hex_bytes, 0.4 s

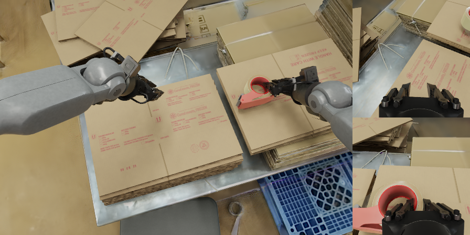R 344 844 490, -24 76 60, 93 1 37, 20. L -61 763 417, 39 83 40, 71 0 -71, 37. Camera 1096, 0 92 38, 100 0 0

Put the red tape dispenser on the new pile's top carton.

6AECE67BA7E67F980AFFF7FB7FF802800800800938
